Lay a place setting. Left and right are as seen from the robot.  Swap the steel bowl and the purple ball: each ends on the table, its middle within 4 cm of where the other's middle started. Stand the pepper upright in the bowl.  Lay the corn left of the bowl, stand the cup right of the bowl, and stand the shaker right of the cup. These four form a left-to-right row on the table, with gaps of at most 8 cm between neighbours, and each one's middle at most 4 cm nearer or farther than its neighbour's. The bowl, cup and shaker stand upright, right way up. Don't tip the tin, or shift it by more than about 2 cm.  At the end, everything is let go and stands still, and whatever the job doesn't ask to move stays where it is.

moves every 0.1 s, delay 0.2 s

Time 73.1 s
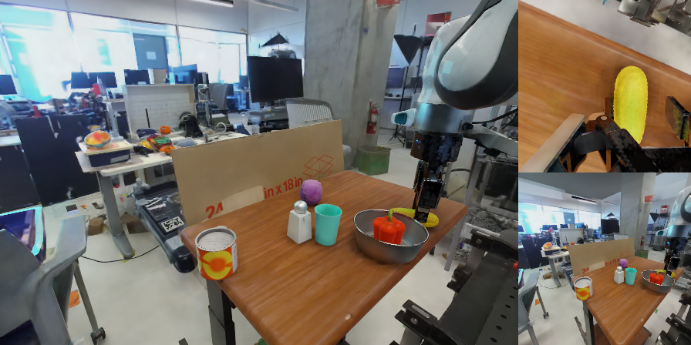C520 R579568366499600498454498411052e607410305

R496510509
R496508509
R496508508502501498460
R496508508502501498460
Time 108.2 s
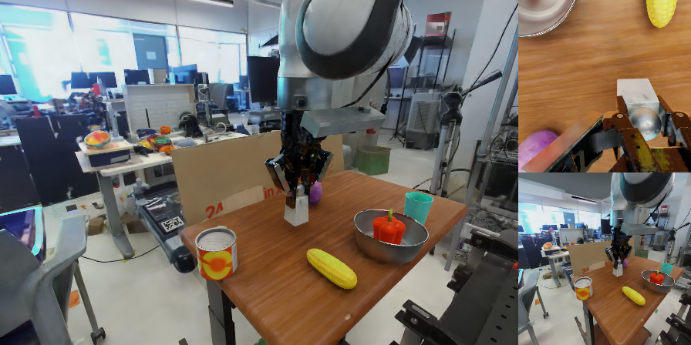C520 R515556358500600502415501447030e585416299

R503496496
R502497499
hold
hold
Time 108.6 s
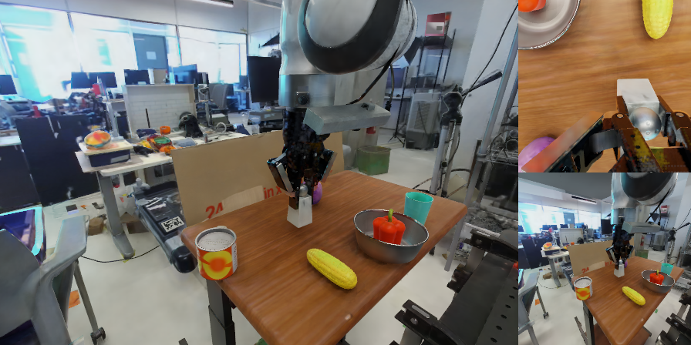C520 R516554356500600501415500448030e586415298

R499502502
R499502501
R498502501
R498502501
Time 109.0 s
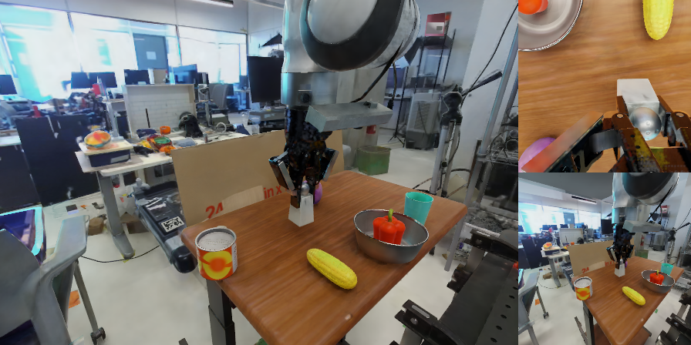C520 R516554357500600500415500447030e586414298

R498502501
R498502501
R498502501
R500493502500503500490
R501484502500507500490
R510469505500510500490
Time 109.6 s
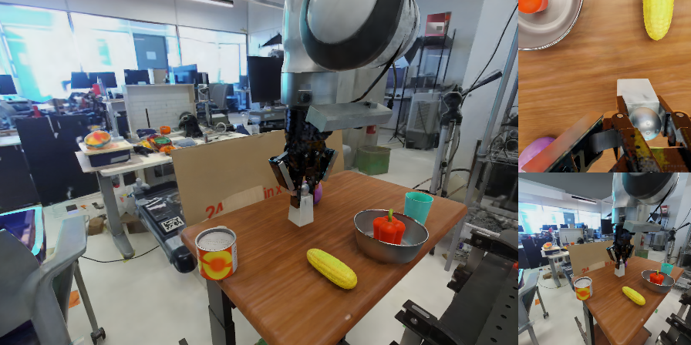C520 R516554356500600500415500447030e587414298

R519456508500512499490
R531455510501512499490
R541459511501512499490
R547467509501512499490
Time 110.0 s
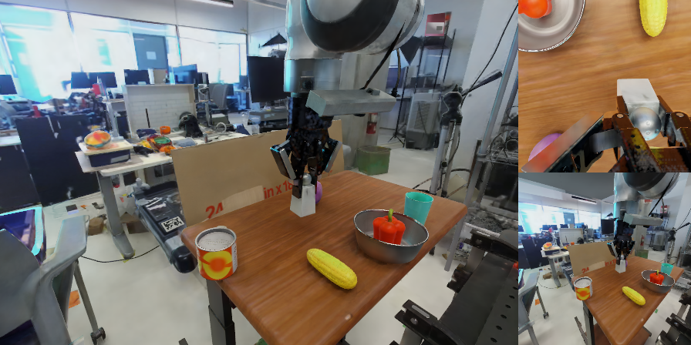C520 R519546359499600499412499453030e590411296

R551477508501511499490
R553483508501510499490
R553486508501509499490
R553489508500509499490
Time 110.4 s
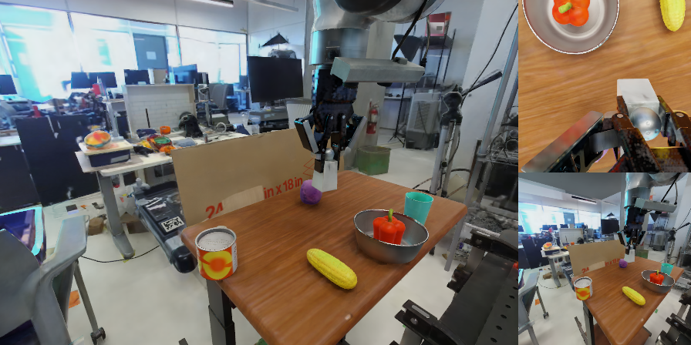C520 R531539363499600500407499463030e597406292

R552491509500508499490
R551493510501508500490
R551494510501508500490
R550495510501508500490
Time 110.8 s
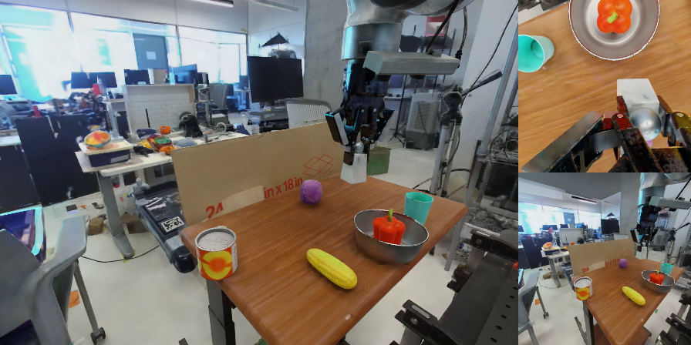C520 R546537367500600499404500471030e602403289

R550495511501508500490
R549496512502508501490
R548497512502507501490
R548498513502507501490
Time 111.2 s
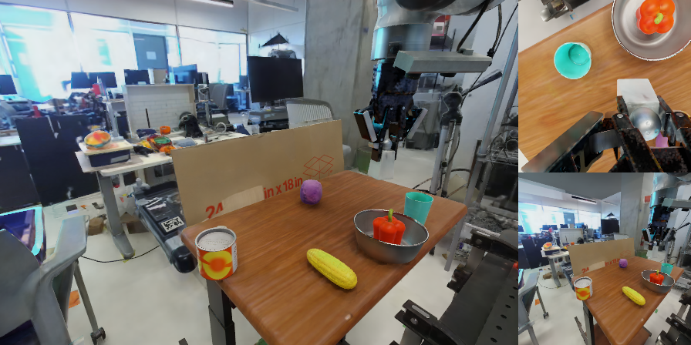C520 R561537371501600498402501479030e606402289

R547501513503507501490
R546504514503508501490
R546506514503508501490
R544512514503508501490
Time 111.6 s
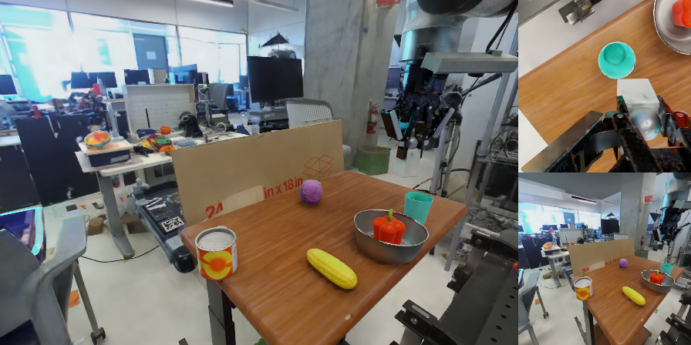C520 R576538375501600497401501486030e610401289

R541519515503508501490
R539524515503508500490
R531535513503508500490
R522541512502508500490
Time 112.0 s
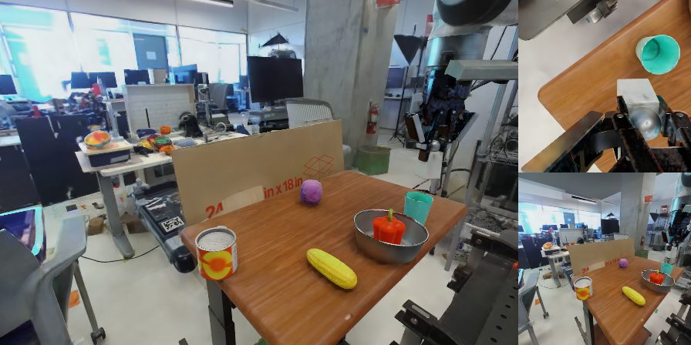C520 R589541378500600498400500494030e612402291

R514539510502507500490
R507536509502507500490
R504530509503507500490
R502525510503507499490
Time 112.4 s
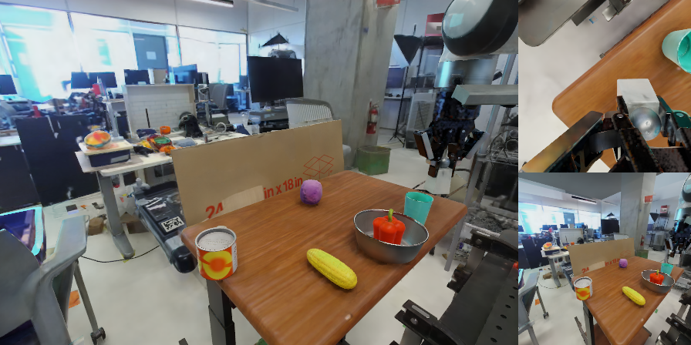C520 R594552379500600497400500501030e611405297

R501520510503507499490
R501516510503506499490
R500514511503505499490
R500512511503504499490
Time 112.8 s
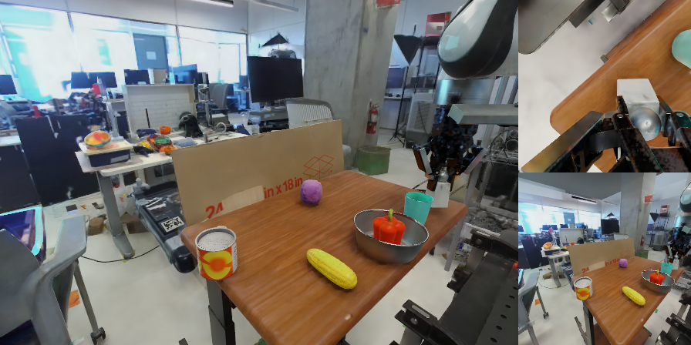C520 R595558378500600498400500505030e610408302

R499512511503503499490
R499510510503503499490
R499509510503503500490
R499509510503503500490
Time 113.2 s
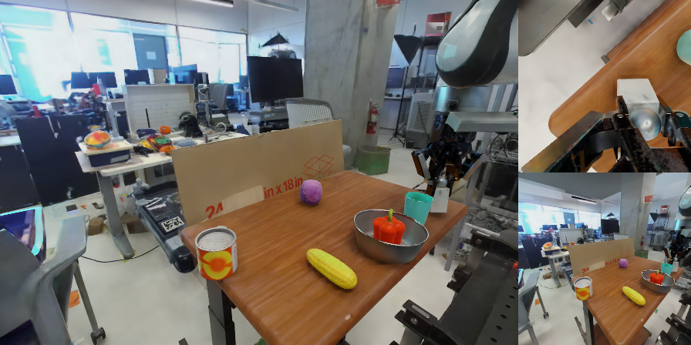C520 R595561379500600498400500505030e609409304

R498507510502503500490
R498506510502503500490
R498504510503502500490
R498503509503502499490
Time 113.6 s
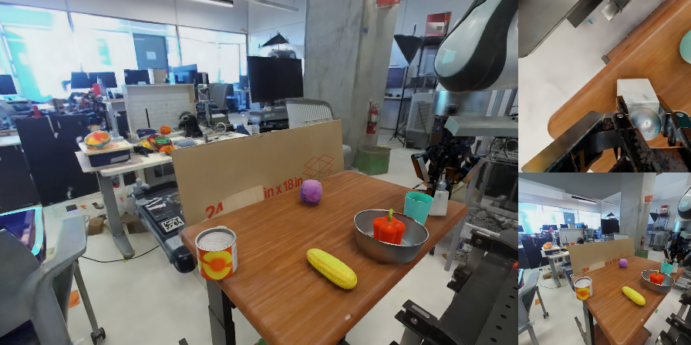C520 R595562379500600498400500506030e609410305

R498503509503502499490
R498503508502502499490
R499503507502502499529
R499502505501501499529
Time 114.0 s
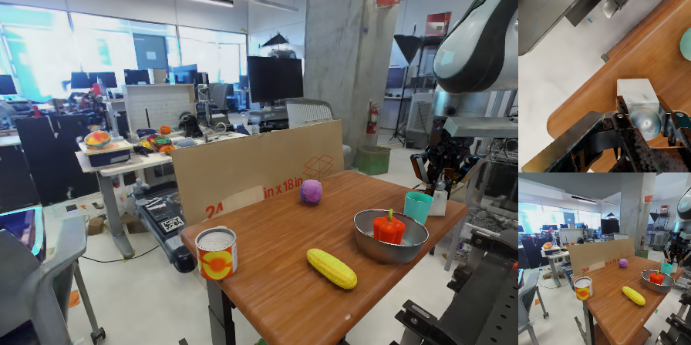C520 R595563380500600499400500507030e609411305

R499501503501501499529
R500500501501500499522
R500500500500500499512
R502499499
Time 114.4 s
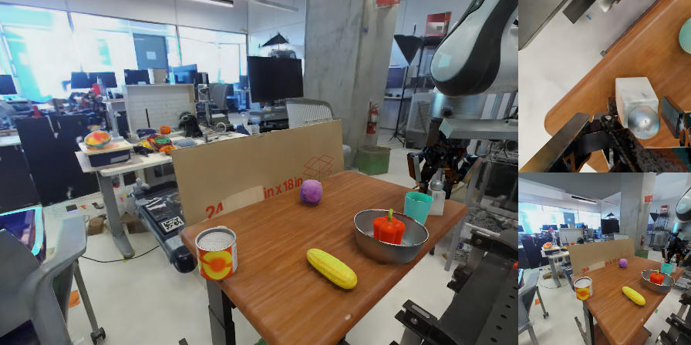C520 R594563381500600500400500509056e608411306

R503499499
R503499499
R503499499
hold
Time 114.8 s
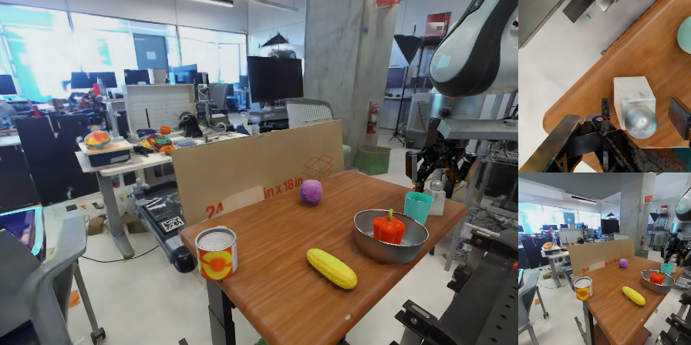C520 R595563381500600500400500508058e608411306

hold
hold
hold
hold
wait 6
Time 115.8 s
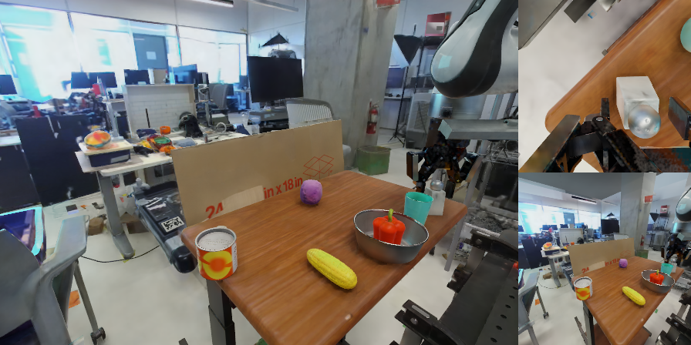C520 R595563381501600500400501508058e608411306

R500491500
R499482500
R499467500
R499454500
R501441497501500501515
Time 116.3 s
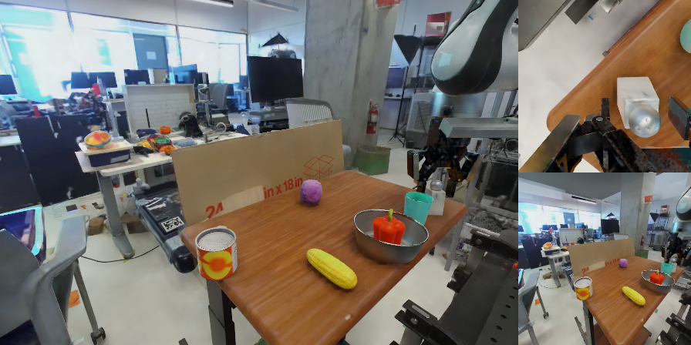C520 R595561381501600499400501508058e609410304

R502433494501500501515
R506434488501500501527
R508439482501500501517
R508458479501500501514
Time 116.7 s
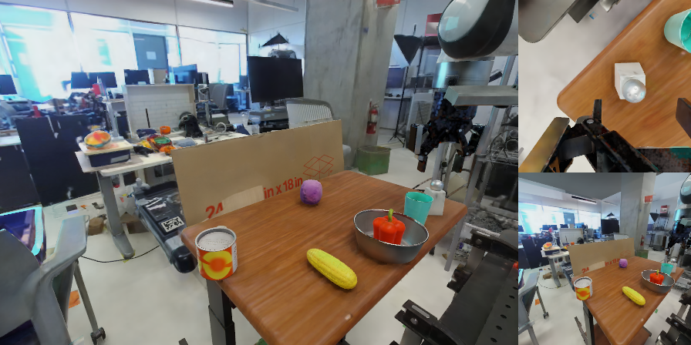C520 R596544382501600499400501508073e612404295

R507475480501500500508
R506488482
R505495484
R504497487
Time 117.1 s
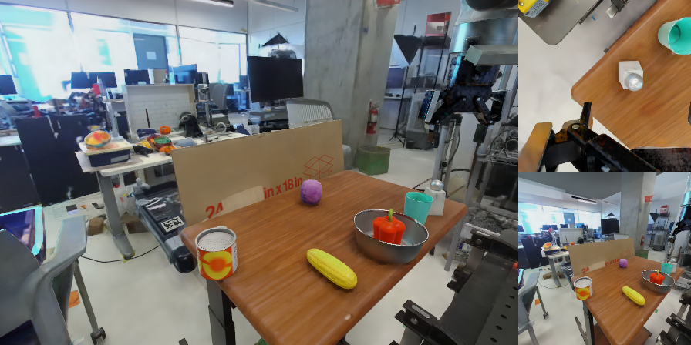C520 R598533379501600500400501508088e616399285

R503497490
R502497493
R501497494
R500498495
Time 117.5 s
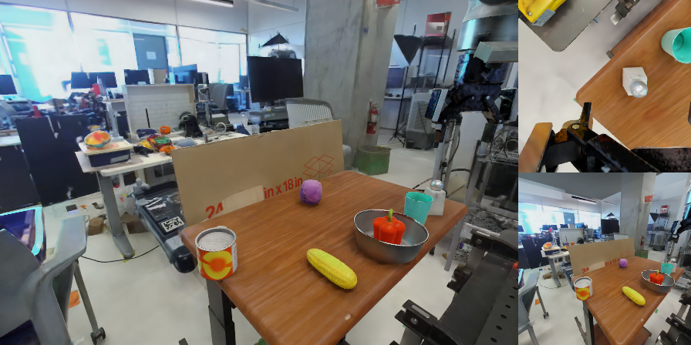C520 R599533376501600500400501508088e617398282

R500498496
R500498496
R500498497
R500498497
R499498498
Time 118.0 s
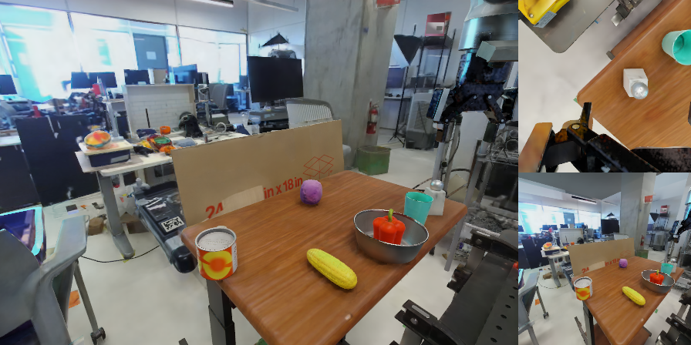C520 R599533376501600500400501508088e618398282

hold
hold
hold
R500501502
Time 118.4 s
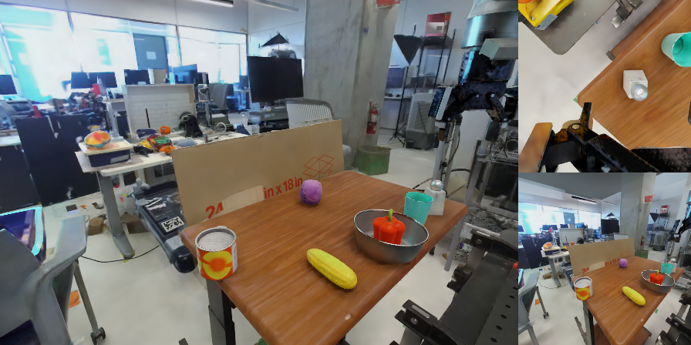C520 R599532375501600500400501508088e618397281

R500502502
R500502502
R500502502
R500502502
R500502502
R500502502
R500501502
R500502502
R500502501
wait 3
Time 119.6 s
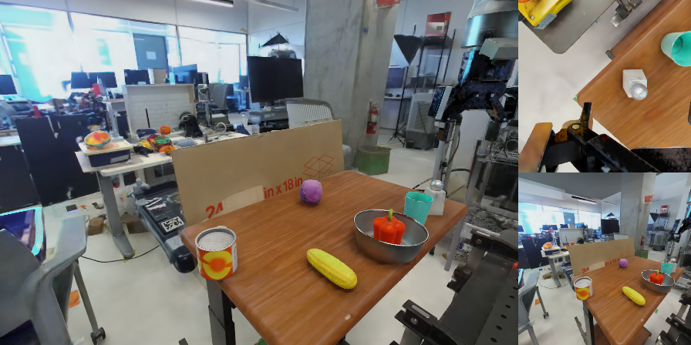C520 R599532375501600501400501508088e618397281

hold
hold
hold
hold
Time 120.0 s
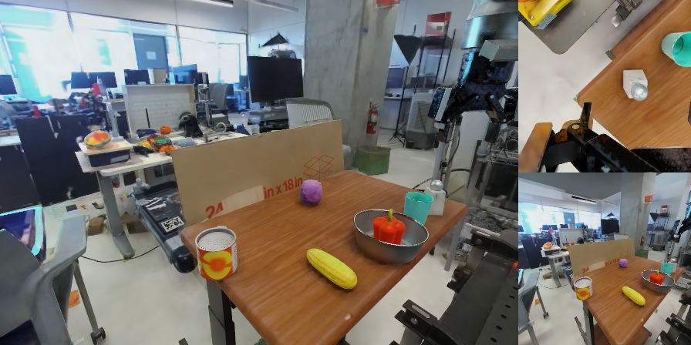C520 R599532375501600500400501508088e618397281

done
